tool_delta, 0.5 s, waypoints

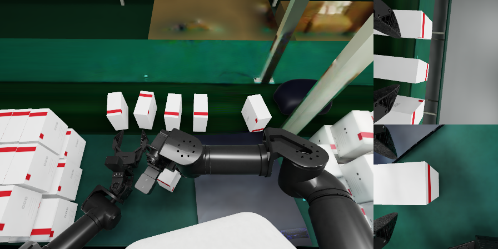R -60 759 237, 3 100 7, -87 -1 48, 92. L -230 747 403, 3 2 100, 100 -8 -3, 83. Camera 856, 0 87 50, 100 0 0

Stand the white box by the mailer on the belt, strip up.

R509497501500479498499 L500500500500500500501
